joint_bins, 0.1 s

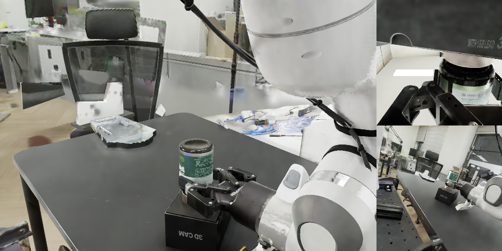R joints -40 50 12 -110 52 81 -158, 445 26 130, -9 99 4, -100 -9 0, 63. Camera 50 -404 449, 62 70 -35, 75 -66 0

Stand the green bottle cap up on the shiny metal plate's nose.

128 122 128 124 129 126 130 67
